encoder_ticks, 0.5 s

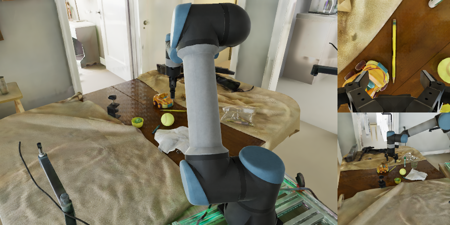R joints -199 -55 81 -116 -90 100, 701 -103 105, 0 0 -100, -87 49 0, 85. Camera -331 437 652, 78 -39 -49, -45 -89 0
-220,1424,2971,729,1026,3185,85

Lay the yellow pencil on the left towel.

-225,1424,2975,723,1026,3182,45
